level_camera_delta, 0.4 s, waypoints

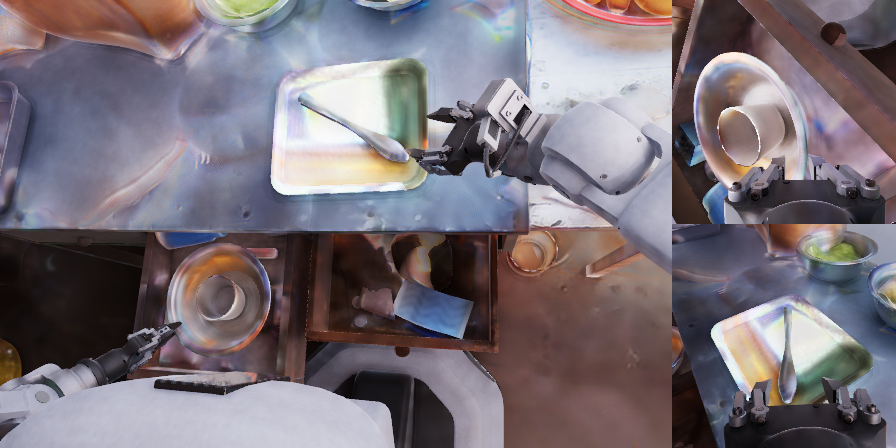R -59 714 303, -62 66 42, 56 0 83, 58. L -576 941 39, 36 80 48, -64 59 -50, 26. Camera 1059, -25 94 23, 97 25 0

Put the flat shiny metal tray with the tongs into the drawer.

R536484478502500503514 L507449512498502501501
